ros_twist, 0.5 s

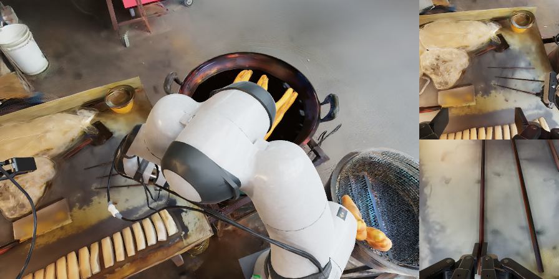R 445 51 14, 8 33 -94, 97 -24 0, 7. L 355 309 458, 48 1 -88, 0 -100 0, 89. Camera -7 -26 965, 51 -17 -84, -32 -95 0

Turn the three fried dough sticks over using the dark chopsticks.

right_twist: {linear: {x: -0.036, y: -0.042, z: 0.182}, angular: {x: -0.02, y: 0.01, z: -0.02}}
right_gripper: {position: 0.000}
left_twist: {linear: {x: 0.000, y: 0.000, z: 0.000}, angular: {x: 0.00, y: 0.00, z: 0.00}}
left_gripper: {position: 0.090}
